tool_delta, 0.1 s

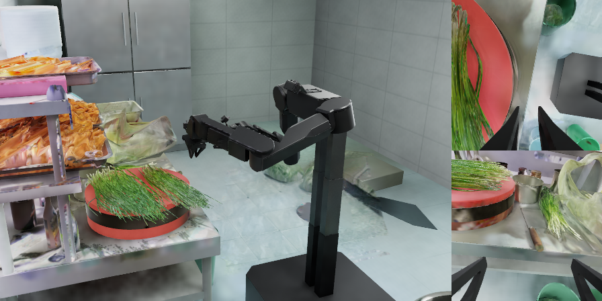R -65 726 2114, -91 30 -28, -33 -15 93, 99. L -136 687 1829, -17 94 29, 86 0 51, 21. Base. Camera 909, 0 34 94, 100 0 0

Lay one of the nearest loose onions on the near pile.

R500500500 L500500500500500500499 B510498500
